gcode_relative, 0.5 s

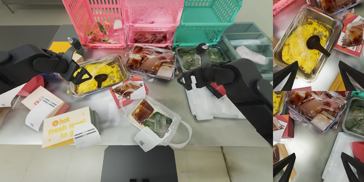R 499 -196 176, 51 28 -81, 44 -90 -4, 98. L 519 253 179, 42 -32 -85, -63 -78 -1, 85. Base. Camera 218 23 549, 49 0 -87, 1 -100 0

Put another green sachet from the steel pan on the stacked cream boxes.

T1 G91 G1 X117.1 Y-103.2 Z3.5 A-0.5 B1.0 C-15.9 S98.3
T2 G91 G1 X25.3 Y126.8 Z16.1 A-4.2 B-4.9 C14.5 S86.1
